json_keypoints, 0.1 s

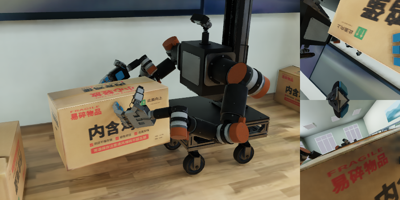R 512 -128 623, -17 98 13, -52 -20 83, 142, tips -101 -34 150, -171 -209 120, -143 -230 116, -112 -246 115. L 534 282 622, -51 -77 39, 30 -58 -76, 141, tips -105 36 147, -155 202 129, -123 216 130, -94 233 128. Camera 938 1619 1111, -32 -88 -34, -94 34 0
{"right": {"points": [532.5, -245.6, 607.6, 554.5, -112.2, 555.7, 469.8, -144.4, 690.0], "thumb": [-101.3, -33.6, 149.6], "index": [-170.7, -209.1, 119.8], "middle": [-142.6, -229.6, 115.8], "ring": [-111.8, -246.3, 115.4]}, "left": {"points": [595.1, 374.4, 575.1, 558.1, 235.4, 560.5, 510.0, 328.9, 682.8], "thumb": [-104.6, 35.6, 147.0], "index": [-155.1, 202.0, 128.9], "middle": [-123.4, 216.1, 129.5], "ring": [-93.8, 233.2, 127.5]}}

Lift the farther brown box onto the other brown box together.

{"right": {"points": [531.6, -250.6, 621.0, 555.3, -117.5, 569.2, 468.7, -148.8, 702.5], "thumb": [-101.7, -34.2, 149.5], "index": [-170.5, -208.8, 120.0], "middle": [-142.4, -229.3, 116.1], "ring": [-111.6, -246.0, 115.6]}, "left": {"points": [598.3, 366.9, 587.8, 560.8, 227.2, 571.6, 511.5, 323.0, 696.0], "thumb": [-104.5, 35.5, 147.0], "index": [-155.4, 202.3, 128.6], "middle": [-123.6, 216.2, 129.4], "ring": [-94.0, 233.5, 127.4]}}
